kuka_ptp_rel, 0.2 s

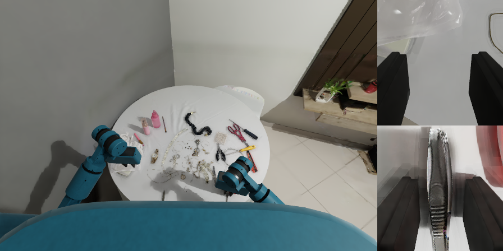R joints 110 -100 46 85 7 -106 -118, 327 -193 15, 0 0 -100, -28 -96 0, 21. L joints -99 -95 128 -114 3 118 -35, 419 281 117, 14 -1 -99, -4 -100 0, 30. Torso joints 353. Base. Head 0 50. Camera 60 1 833, 65 0 -76, 1 -100 1

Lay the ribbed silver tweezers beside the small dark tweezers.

R: PTP_REL {A1 0.14, A2 0.94, A3 -1.44, A4 0.16, A5 1.66, A6 0.41, A7 1.58}
R: GRIP(20.3)
L: GRIP(30.1)
